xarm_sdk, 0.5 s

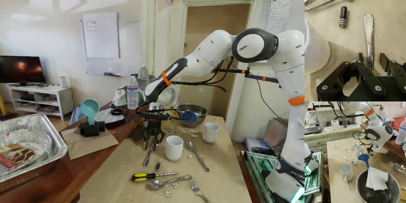R 592 -24 21, -3 54 -84, 100 6 0, 40. Camera 411 593 516, 27 -90 -34, -96 -29 3
arm.set_servo_cartesian([591.6, -23.7, 20.7, -179.9, -32.9, 93.3])
arm.set_gripper_position(382)

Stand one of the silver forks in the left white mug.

arm.set_servo_cartesian([591.7, -23.7, 20.7, -179.8, -33.0, 93.2])
arm.set_gripper_position(1)
